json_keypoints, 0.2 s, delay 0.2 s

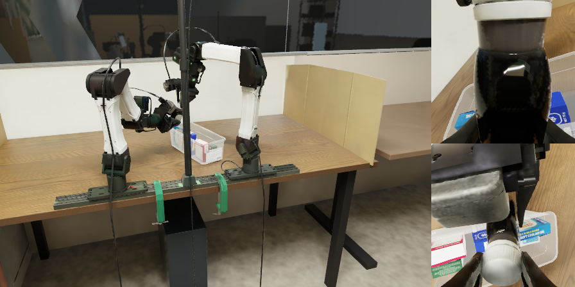R 267 -34 251, 26 31 -92, 93 17 32, 29. L 295 -12 170, 42 -89 -18, -86 -33 -39, 31. Camera -1024 196 577, 89 -26 -36, -29 -96 0
{"right": {"points": [236.0, -71.1, 361.2, 243.9, -38.4, 243.4, 289.7, -30.3, 259.0]}, "left": {"points": [244.2, 94.2, 191.8, 273.5, -20.5, 160.0, 316.9, -3.9, 179.9]}}

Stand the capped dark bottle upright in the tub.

{"right": {"points": [230.5, -78.1, 382.4, 247.7, -45.8, 266.5, 281.4, -34.5, 281.0]}, "left": {"points": [243.6, 95.0, 190.7, 275.1, -18.8, 161.4, 310.4, -5.9, 177.6]}}
